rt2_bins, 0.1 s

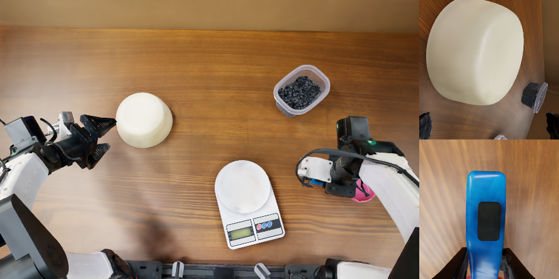R 238 -287 53, 0 -14 -99, 98 -21 3, 22. L 338 302 109, 60 -56 -57, 44 -37 82, 88. Camera 71 33 827, 34 1 -94, 2 -100 0

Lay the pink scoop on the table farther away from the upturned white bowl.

0 127 128 127 128 129 129 210 128 128 128 128 128 128 0
